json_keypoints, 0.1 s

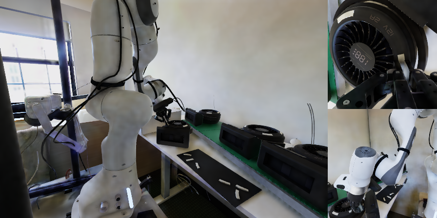R 384 322 104, 44 -7 -89, -88 16 -45, 11. Camera -75 -438 381, 48 85 -20, 87 -49 1
{"arm": {"points": [330.7, 329.8, 211.5, 397.7, 319.2, 111.3, 370.5, 324.2, 97.4]}}

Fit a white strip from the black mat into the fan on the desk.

{"arm": {"points": [332.1, 326.8, 207.0, 393.8, 315.8, 104.1, 375.9, 319.1, 95.1]}}
